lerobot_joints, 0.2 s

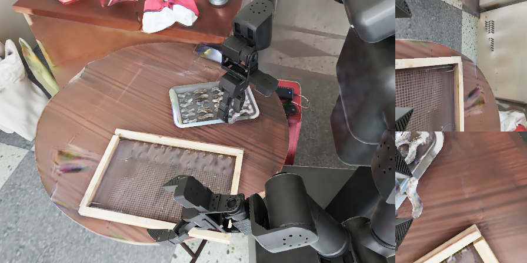R joints -73 -63 97 -139 18 29 81, 296 -155 69, 0 0 -100, 62 78 0, 55. L joints 3 8 5 -146 -1 82 -17, 480 222 133, 80 -14 -59, -17 -99 2, 108. Camera 347 520 846, 5 -61 -79, -100 -8 0
{"right_j1.pos": -72.5, "right_j2.pos": -62.8, "right_j3.pos": 97.1, "right_j4.pos": -139.5, "right_j5.pos": 17.9, "right_j6.pos": 29.1, "right_j7.pos": 80.6, "right_grip.pos": 51, "left_j1.pos": 3.0, "left_j2.pos": 7.9, "left_j3.pos": 5.1, "left_j4.pos": -145.5, "left_j5.pos": -0.6, "left_j6.pos": 82.0, "left_j7.pos": -16.7, "left_grip.pos": 100}

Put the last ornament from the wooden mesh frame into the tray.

{"right_j1.pos": -71.4, "right_j2.pos": -69.7, "right_j3.pos": 96.8, "right_j4.pos": -142.2, "right_j5.pos": 17.0, "right_j6.pos": 32.3, "right_j7.pos": 78.4, "right_grip.pos": 40, "left_j1.pos": 3.0, "left_j2.pos": 7.9, "left_j3.pos": 5.1, "left_j4.pos": -145.5, "left_j5.pos": -0.6, "left_j6.pos": 82.0, "left_j7.pos": -16.7, "left_grip.pos": 100}
